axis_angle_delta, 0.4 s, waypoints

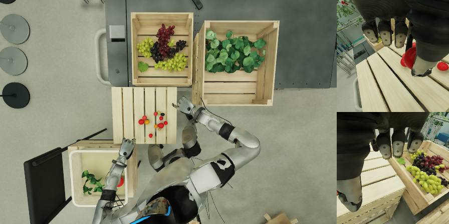R 171 -209 274, -12 20 -97, 93 38 -3, 82, tips -9 42 142, -4 152 140, -20 81 88, -31 82 80, -48 89 77. L 162 158 241, 0 1 -100, 53 -85 -1, 32, tips 6 71 142, 5 118 142, 11 84 89, 24 88 82, 39 94 78. Camera 252 -172 987, -8 6 -99, -56 -83 0

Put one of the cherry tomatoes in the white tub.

right position: 0.0 0.0 0.0; rotation: 0.99 -0.09 -0.13 0.1
left position: -1.0 8.2 4.0; rotation: 0.44 -0.20 0.87 3.9; gripper: 0.0
